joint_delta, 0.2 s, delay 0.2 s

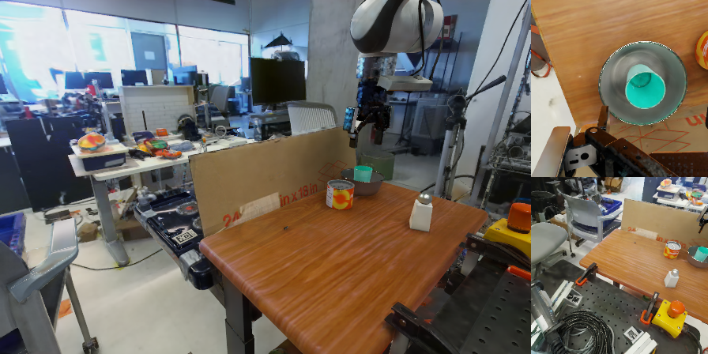R joints -17 36 0 -95 0 131 -8, 655 -204 133, 0 0 -100, 15 99 0, 87. Camera 248 418 295, 77 -54 -34, -58 -81 0

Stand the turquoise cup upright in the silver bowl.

R500501500499500501500501
